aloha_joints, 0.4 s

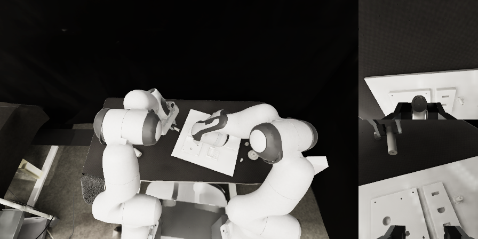R joints -18 24 40 -140 23 175 -19, 491 -39 108, 18 36 -92, 86 -51 -3, 39. L joints -1 23 -6 -124 -36 133 -3, 522 129 111, -17 -44 -88, 93 -36 0, 14. Camera -145 49 1152, 57 4 -82, 7 -100 1
[-0.018, 0.401, -0.103, -2.156, -0.623, 2.326, -0.046, 0.18, -0.308, 0.413, 0.689, -2.445, 0.405, 3.057, -0.334, 0.49]

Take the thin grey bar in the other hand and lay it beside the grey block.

[0.075, 0.484, -0.057, -2.052, -0.566, 2.180, 0.090, 0.00, -0.148, 0.329, 0.485, -2.482, 0.396, 3.078, -0.134, 0.49]
